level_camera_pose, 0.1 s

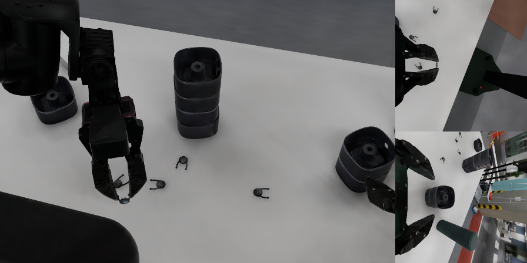R 318 859 518, -35 58 74, 91 0 42, 94. L -121 845 460, 6 95 -31, -98 0 -18, 20. Camera 951, 0 83 56, 100 0 0
R580715380465558574591500542094 L470711365506595469402500482020

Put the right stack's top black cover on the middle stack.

R578718383465557574591500542094 L470711365506595469402500482000
